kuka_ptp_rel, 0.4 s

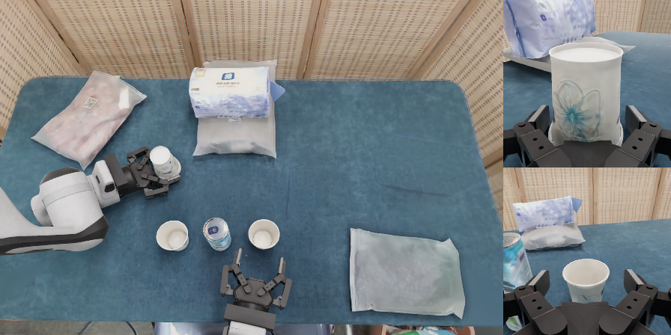R joints 7 16 54 -165 -110 95 125, 334 -46 111, 95 -15 -26, -16 -99 0, 85. L joints 43 47 -27 -121 -90 126 120, 581 208 18, 52 -81 -26, -84 -54 0, 85. Camera 245 -20 862, 37 0 -93, 5 -100 1

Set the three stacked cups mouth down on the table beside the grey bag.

R: PTP_REL {A1 0.00, A2 0.00, A3 0.00, A4 -0.07, A5 0.00, A6 0.00, A7 0.00}
L: PTP_REL {A1 3.07, A2 -2.52, A3 0.83, A4 -2.47, A5 2.75, A6 -2.05, A7 -0.88}
L: GRIP(84.6)
